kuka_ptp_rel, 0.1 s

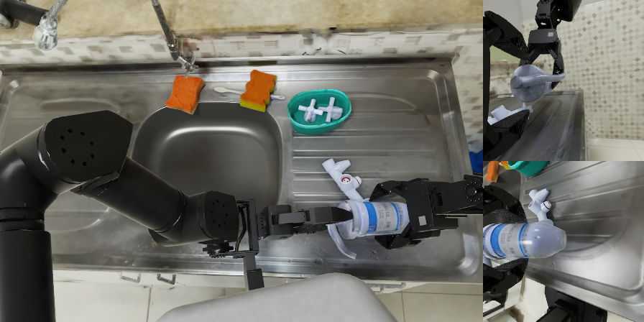R joints 41 -122 -16 -130 130 -14 -22, 337 -184 85, 6 45 -89, -99 -9 -11, 65. L joints 78 166 26 -113 -5 17 49, 329 -127 102, 11 -97 -21, 6 21 -98, 92. Camera 145 -8 852, 38 11 -92, 4 -99 -10

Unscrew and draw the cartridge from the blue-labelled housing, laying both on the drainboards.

R: GRIP(23.6)
L: PTP_REL {A1 0.29, A2 -0.13, A3 0.53, A4 0.14, A5 -0.20, A6 0.00, A7 -0.52}
L: GRIP(92.2)
